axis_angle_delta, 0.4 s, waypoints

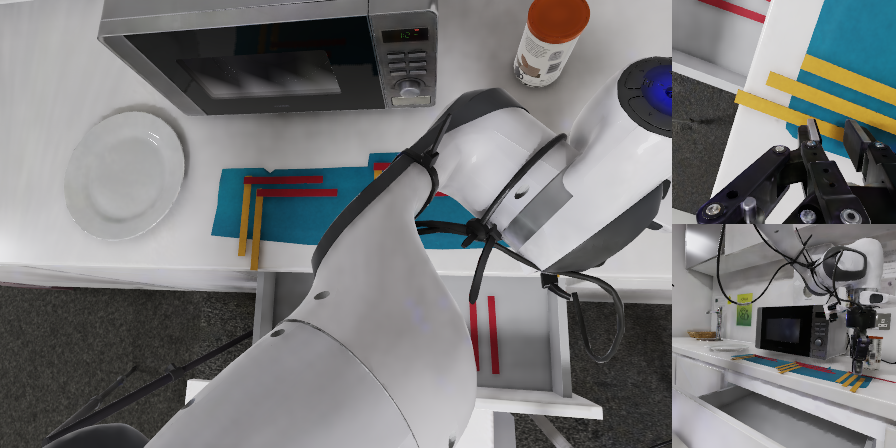R 451 -362 42, -3 -1 -100, 93 36 -3, 26. Camera 293 -198 714, 20 21 -96, 5 -98 -20

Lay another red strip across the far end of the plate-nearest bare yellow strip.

position: -15.1 6.6 0.6; rotation: 0.03 -0.04 1.00 30.6; gripper: 2.6
